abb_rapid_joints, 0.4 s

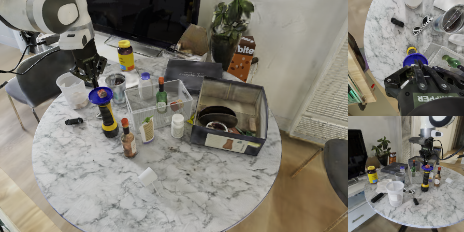R joints 40 5 -23 -130 -2 136 116, 503 146 243, -1 -5 -100, 99 -14 0, 6. Camera 133 -467 742, 58 41 -70, 60 -80 2
MoveAbsJ [39.5,5.5,-22.6,-130.2,-1.6,135.8,115.7], vmax, fine, tool0;
g_MoveTo 6.5;

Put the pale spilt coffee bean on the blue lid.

MoveAbsJ [39.5,7.1,-22.5,-130.2,-1.0,137.2,115.4], vmax, fine, tool0;
g_MoveTo 0.0;
